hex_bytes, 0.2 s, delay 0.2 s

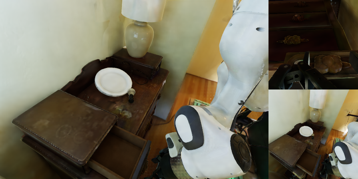R 115 556 187, -37 91 19, -47 0 -88, 73. Camera 604, 6 64 77, 100 -9 0

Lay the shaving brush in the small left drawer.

71173E74E84D7FC8D2303
